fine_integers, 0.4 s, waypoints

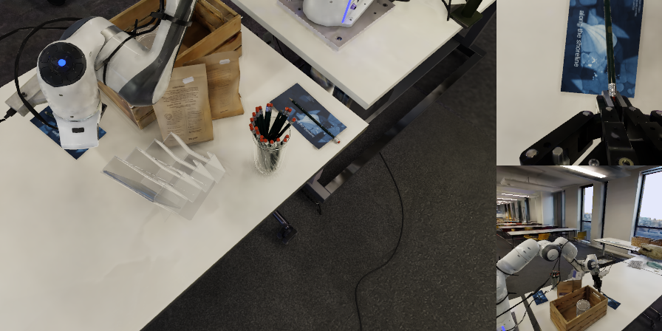R 748 -77 55, 7 -34 -94, -96 -27 3, 6. Camera 789 527 827, -31 -34 -89, -74 67 1
74761,-7707,5517,23008,-17329,3853,572

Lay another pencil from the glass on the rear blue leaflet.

74609,-7171,2976,22916,-17762,4077,0
